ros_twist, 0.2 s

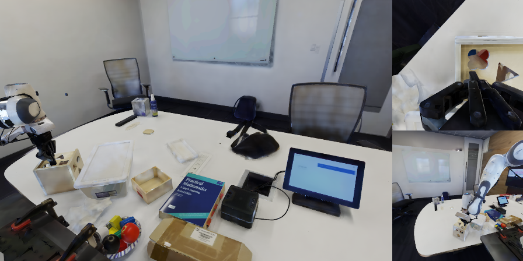R 360 356 150, 0 0 -100, 75 66 0, 0. Camera 47 -533 647, 78 42 -46, 47 -88 -3

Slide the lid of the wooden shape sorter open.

twist: {linear: {x: 0.001, y: -0.002, z: -0.020}, angular: {x: 0.00, y: 0.00, z: 0.00}}
gripper: {position: 0.000}
